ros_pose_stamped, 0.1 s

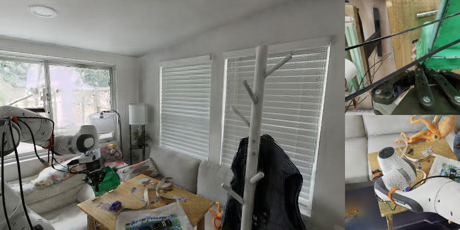R 329 211 109, 5 -14 -99, 100 6 4, 3. Camera -56 -727 635, 71 69 -12, 70 -71 2
pose: {position: {x: 0.3290, y: 0.2106, z: 0.1091}, orientation: {x: 0.686, y: 0.724, z: -0.034, w: 0.064}}
gripper: {position: 0.0031}

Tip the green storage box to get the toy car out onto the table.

pose: {position: {x: 0.4156, y: 0.2230, z: 0.1016}, orientation: {x: 0.697, y: 0.670, z: -0.190, w: 0.173}}
gripper: {position: 0.0001}
